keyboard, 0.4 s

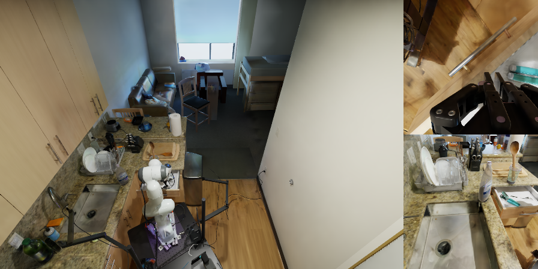R -425 1664 1224, -30 95 -2, -76 -22 61, 12. Camera 1827, 0 61 79, 100 0 0

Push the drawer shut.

> a8 f58 s47 i4 q21 l8 x1
